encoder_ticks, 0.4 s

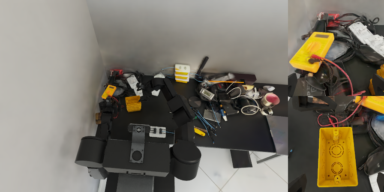R joints -57 7 44 -52 -56 75 63, 492 42 173, -15 68 -71, 97 22 2, 89. L joints -2 -5 3 113 5 0 -42, 443 233 143, 94 1 -35, 1 -100 0, 99. Camera -173 -35 1221, 53 3 -85, 7 -100 1
1402,2130,2553,1461,1407,2897,2763,89,2025,1996,2078,3336,2105,2051,1572,99

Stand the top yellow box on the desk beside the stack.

1403,2109,2555,1486,1443,2900,2742,90,2025,1996,2078,3336,2105,2051,1572,99
